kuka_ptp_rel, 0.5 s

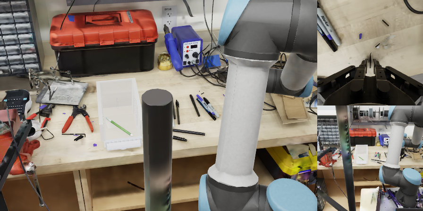R joints -204 -69 118 -138 -90 -7, 521 -84 24, -1 0 -100, -29 -96 0, 15. Camera -527 391 899, 80 -14 -58, -17 -99 0

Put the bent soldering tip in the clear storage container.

PTP_REL {A1 -0.03, A2 0.02, A3 0.04, A4 -0.08, A5 0.03, A6 0.00}
GRIP(0.0)
